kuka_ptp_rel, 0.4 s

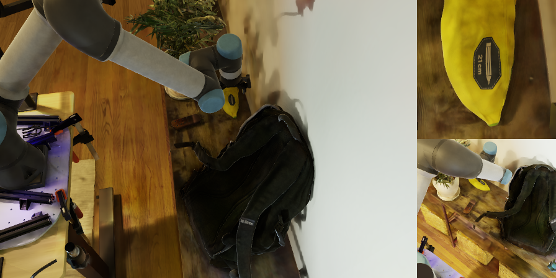R joints -178 -42 86 -142 -77 -77, 722 216 440, 13 22 -97, 98 -18 9, 85. Camera 469 -583 1333, 11 56 -82, 98 -20 0

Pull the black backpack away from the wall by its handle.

PTP_REL {A1 -0.72, A2 -2.55, A3 1.16, A4 0.99, A5 -0.33, A6 -1.68}
GRIP(76.0)
